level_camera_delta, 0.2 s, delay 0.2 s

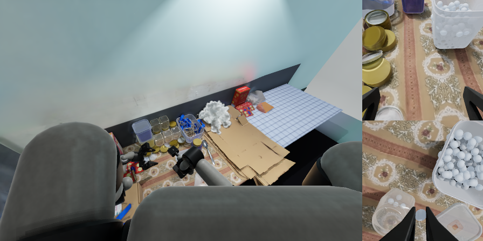R -4 660 282, -20 96 21, 73 0 68, 11. L -167 714 383, 81 52 27, 31 0 -95, 89. Base. Camera 804, -1 72 69, 100 1 0

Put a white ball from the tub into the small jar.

R498503457500493501498 L500500500500500500501 B500500500
